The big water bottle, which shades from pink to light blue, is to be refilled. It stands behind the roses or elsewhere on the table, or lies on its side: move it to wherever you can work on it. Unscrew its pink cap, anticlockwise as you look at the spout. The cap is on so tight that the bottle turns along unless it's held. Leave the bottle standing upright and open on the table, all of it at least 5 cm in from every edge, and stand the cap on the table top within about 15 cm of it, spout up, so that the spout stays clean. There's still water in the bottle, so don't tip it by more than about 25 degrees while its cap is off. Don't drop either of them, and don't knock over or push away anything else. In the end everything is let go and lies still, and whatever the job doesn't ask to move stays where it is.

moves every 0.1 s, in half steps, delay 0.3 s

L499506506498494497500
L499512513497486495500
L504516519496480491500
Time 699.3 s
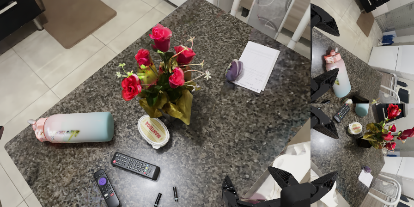C561 R538650285485559579598500518093e519606154 L369646322524557579596499471092e373638204

L508518521495478489500
L507522527494474487500
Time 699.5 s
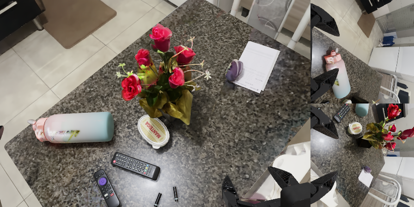C561 R538650285485559579598500518093e519606154 L368647323520558579597497477092e375640206

L507524531494470485500
L510528535493468483500
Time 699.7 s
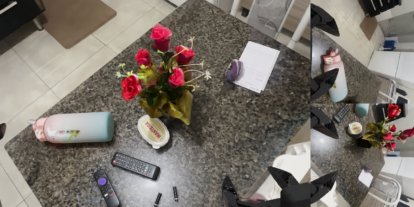C561 R538650285485559579598500518093e519606154 L368649325517558579598494483092e378641209

L508530536497470485500
L501516519493480490500
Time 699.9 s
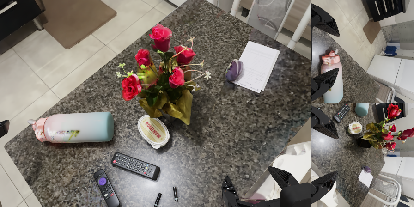C561 R538650285485559579598500518093e519606154 L367652328510560579599490495092e383642214

L486518515490472490500
L485524520485464486500e489502540
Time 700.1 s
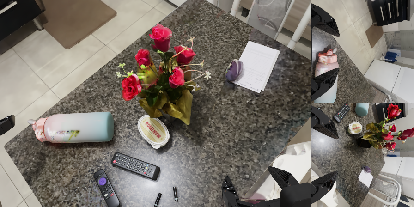C561 R538650285485559579598500518093e519606154 L370655332506560580599484505092e387643217

L487528524482460481500e490502549
L492528523482458478500e488500545
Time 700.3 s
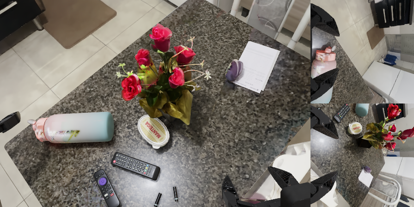C561 R538650285485559579598500518093e519606154 L370656333503561579598482510092e386643218

L493528517477456474500e493500546
L497532510473456472500e499498547
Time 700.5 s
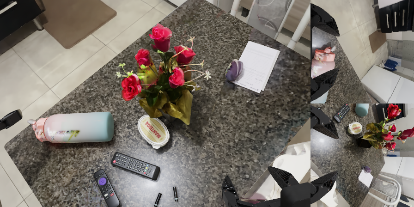C561 R538650285485559579598500518093e519606154 L370658335498564577596479520092e386643221

L502528503470460472500e503498549
L510524500472468474500
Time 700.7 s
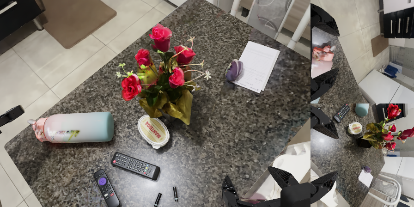C561 R538650285485559579598500518093e519606154 L369660337491569572589474536092e385643225

L513516501477474477500
L513512501479476478500e386482485
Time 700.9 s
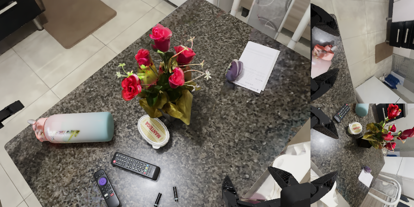C561 R538650285485559579598500518093e519606154 L368663336489577562581470551092e386643230

L512512499479478478500
L506524484473478482500e253414478
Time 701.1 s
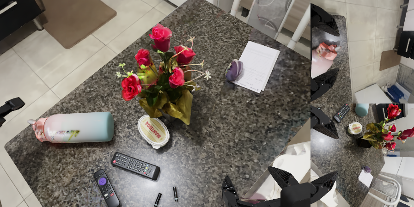C561 R538650285485559579598500518093e519606154 L369664336489582557574469559092e384642232

L509532479467476481500e297400511
L506534477466474483500e345398533
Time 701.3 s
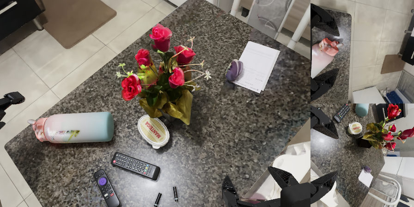C561 R538650285485559579598500518093e519606154 L370662338492584553566464566092e372640231

L501530480469474483500e395414545
L499518488475476486500
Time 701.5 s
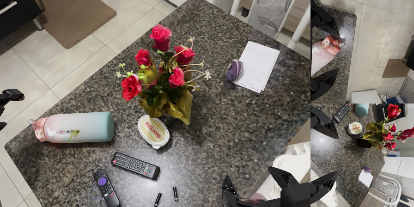C561 R538650285485559579598500518093e519606154 L372664337496589546558465574092e353632231

L504512495477478484500
L505510497477476482500e471456542
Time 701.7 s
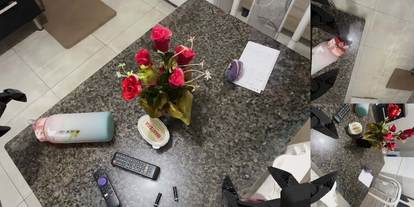C561 R538650285485559579598500518093e519606154 L372667334499595532545472585092e341623236

L500510497477476482500
L500510497477476482500
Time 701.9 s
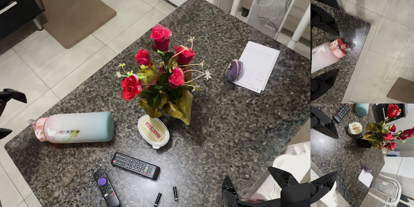C561 R538650285485559579598500518093e519606154 L373669334504597524535476590092e337618240

L503510498480476482500
L502508499481476484500
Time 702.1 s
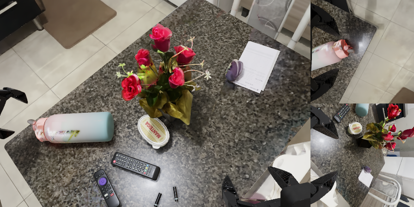C561 R538650285485559579598500518093e519606154 L374669333507598518528480594092e336616243

L502506499488486489500e489476520
L498504501489488491500e490478517
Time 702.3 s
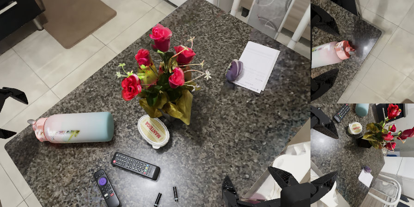C561 R538650285485559579598500518093e519606154 L375671333514598510516487598092e336614246

L499506498486484490500
L499508498486482488500
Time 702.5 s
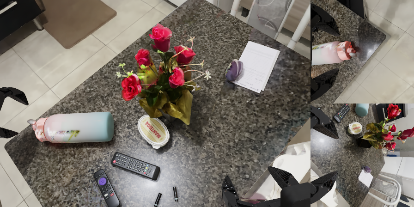C561 R538650285485559579598500518093e519606154 L375671332518598507511491599092e335612248

L504506499488484486500e495486513
L500502500493492493500e491482511
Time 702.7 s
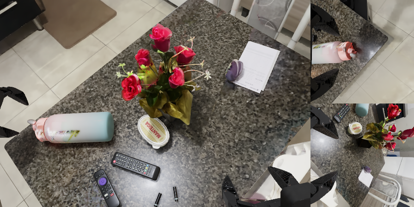C561 R538650285485559579598500518093e519606154 L375672332520598504506495600092e335611249

L494500502
hold
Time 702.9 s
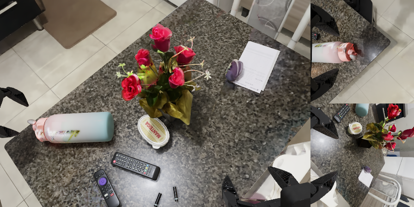C561 R538650285485559579598500518093e519606154 L376673332527596501501499600092e335611250

hold
hold
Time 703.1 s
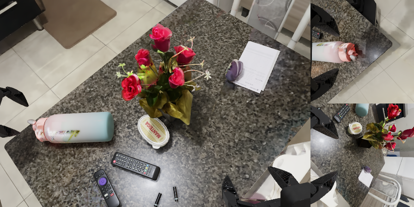C561 R538650285485559579598500518093e519606154 L376672332526597500500500600092e334609251

hold
L503520500
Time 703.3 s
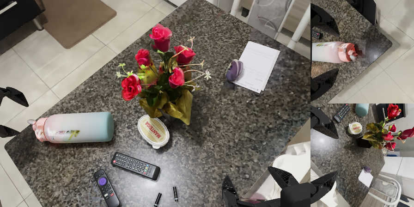C561 R538650285485559579598500518093e519606154 L375672332526597500500500600092e334610251

L508542501
L516562498
L518564495e510510503
L513544494e501498504
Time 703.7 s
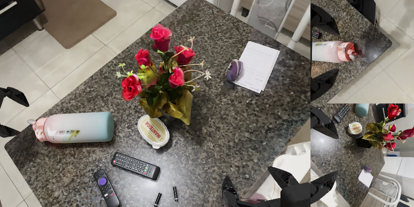C561 R538650285485559579598500518093e519606154 L376676333526597501500499600092e335611251

L508534497
L504532502
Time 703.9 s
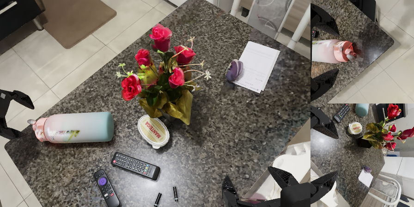C561 R538650285485559579598500518093e519606154 L378682332526596500500500600092e336612251

L509534499
L509528499
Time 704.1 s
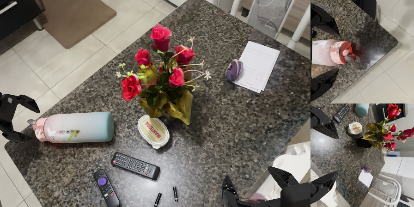C561 R538650285485559579598500518093e519606154 L379686332526597500500500600092e337612252

L508522497
L506518498
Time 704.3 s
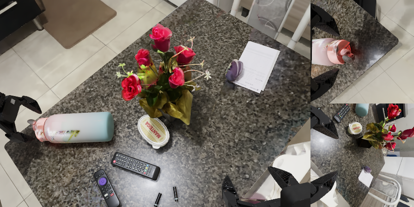C561 R538650285485559579598500518093e519606154 L380689332526597500500500600092e338613252

L504516499
L504514499
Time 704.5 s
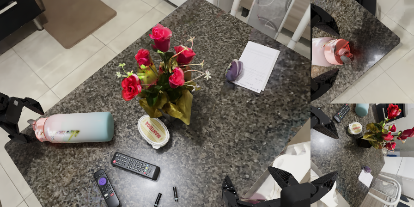C561 R538650285485559579598500518093e519606154 L380691332526597500500500600092e339614252

L504514499
L503512500
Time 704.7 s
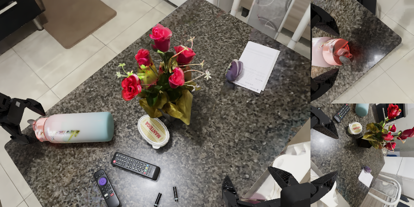C561 R538650285485559579598500518093e519606154 L380692332526597500500500600092e339615252

L503512498
L502510499
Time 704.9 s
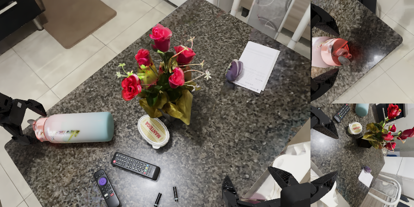C561 R538650285485559579598500518093e519606154 L381694332526597500500500600092e340615252

L502506499
hold
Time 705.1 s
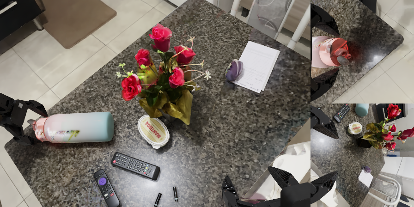C561 R538650285485559579598500518093e519606154 L381694332526597500500500600092e340615252

hold
hold
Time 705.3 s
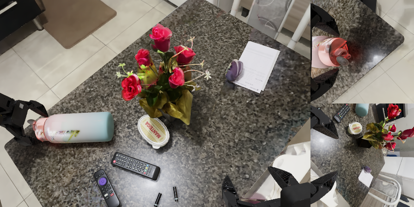C561 R538650285485559579598500518093e519606154 L381695332526597500500500600092e340615252

L500502500500498500460
L500500500500498500460
L502500499500500500460
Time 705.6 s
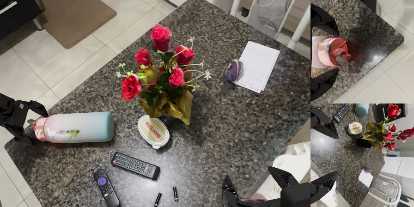C561 R538650285485559579598500518093e519606154 L381695332526597500500500600090e340616252

L500500500500500500460
L500498500500500500460
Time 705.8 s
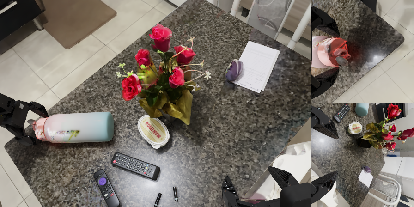C561 R538650285485559579598500518093e519606154 L381695332526597500499500600079e340616252

L500498500500500500460
hold
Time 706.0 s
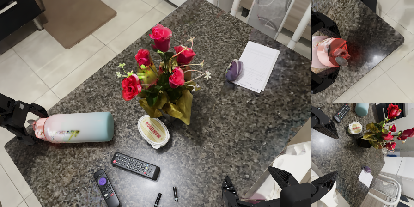C561 R538650285485559579598500518093e519606154 L381695332526597500499500600079e340616252

hold
L502492503501502502490
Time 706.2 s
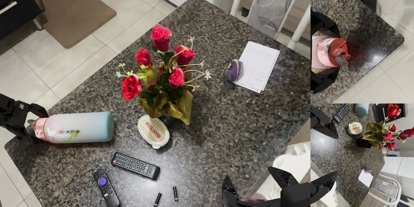C561 R538650285485559579598500518093e519606154 L381695332526597500499500600079e340616252

L503484508501504504490
Re526474492 L507466517501508509490
Re534464489 L508454526501510512490
R501506494 L514440537503514515490
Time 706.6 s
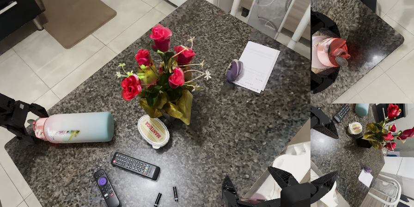C561 R537649285485559580598500518093e521604154 L381694332523597499501501600079e340615253

L517432545504518517490e506460557
Re533464491 L515448536505514511490e499458547
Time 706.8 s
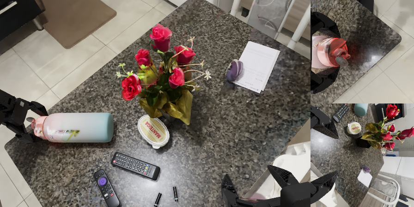C561 R537650285485559579598500518093e522603153 L381691333520598498504501600079e341614256

Re543454492 L511448536505516514490
R499504496 L508444539505518518490
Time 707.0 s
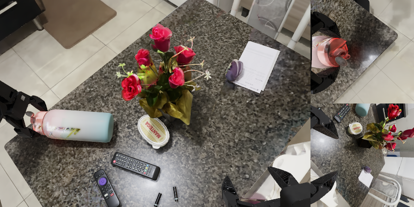C561 R538650284485559579598500518093e524601153 L383685337514599497510501600079e342612260

L513442542506518515490
Re531466495 L517442545506520515490e510444552
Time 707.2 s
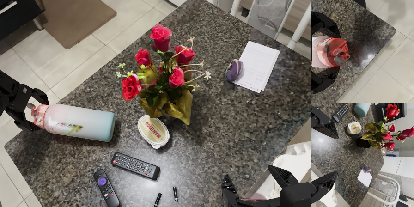C561 R537650285485559579598500518093e526599152 L384681339509600498515501599079e342608265

Re537460496 L516438547507524520490
R500504497 L509448540507520517490
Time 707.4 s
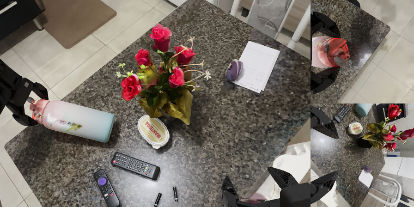C561 R538650284485560579598500518093e528597152 L385676343503600499522500598079e344605269

L512450538509522516490
L519448538508528519490
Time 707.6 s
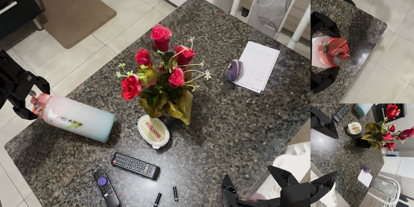C561 R537650285485559579598500518093e529595152 L387670347497600500530501595079e345600274

Re529466499 L525442539512532521490
Re532464500 L525444536514534520490
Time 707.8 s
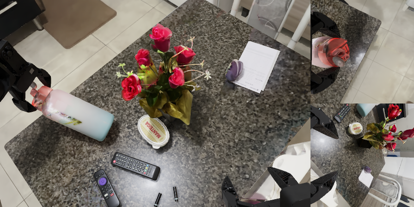C561 R537650284485560579598500518093e530594152 L388666350492600503537500593079e346595278

R499504496 L524452527514534520490
L528456522515534518490e508456519
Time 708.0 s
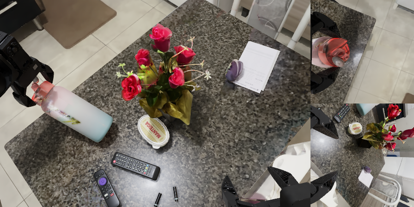C561 R537650285485559579598500518093e533591152 L391660354484598509550500587079e348589282

L528460515517534517490
Re520476501 L527462510516534516490
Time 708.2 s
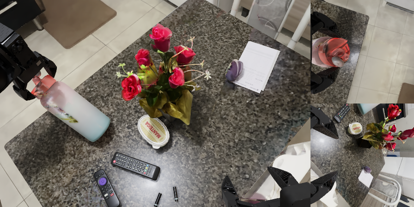C561 R538650284485560579598500518093e534590152 L394656356479597516560500580079e349585284

Re523474501 L527470503515534514490
R500504497 L524472500516534513490e490462500
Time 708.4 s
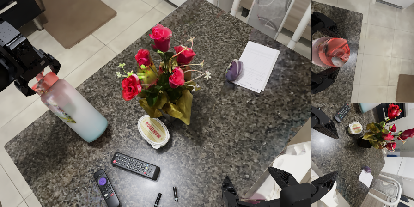C561 R537650284485559579598500518093e534589152 L396654357476595522567500574079e349583285

L524476493518534512490e483458497
L522476489519536513490
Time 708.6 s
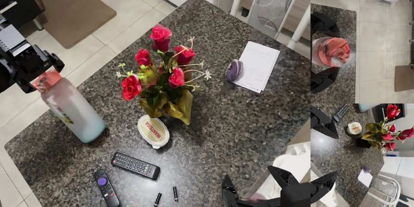C561 R537650285485559579598500518093e535588152 L399651357475592529576500565079e349580285

L523480484520536511490
Re516482501 L524482478520534508490
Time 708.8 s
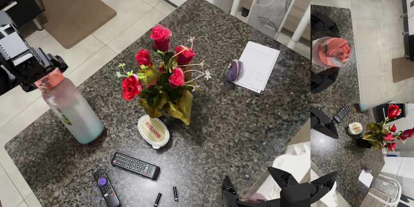C561 R538650284485559579598500518093e536587152 L402649356475589538583500555079e348578285

Re516480501 L523486474519534506490
L524488471519534506490e472482478
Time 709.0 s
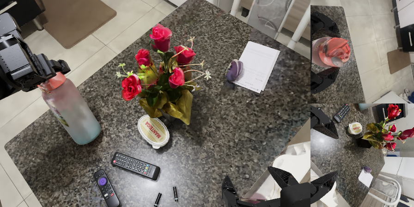C561 R537650285485559579598500518093e537586152 L405647355477585547590500543079e345576283

L519490467518534505490e469482473
L515492465518536505490
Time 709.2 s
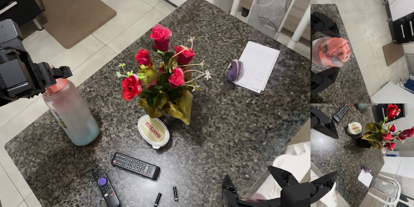C561 R537650285485559579598500518093e538585152 L408646352483580558596499529079e342575281

R485502506501496502500 L506494464518534502490
R468504510503494500500 L502496462518534502490
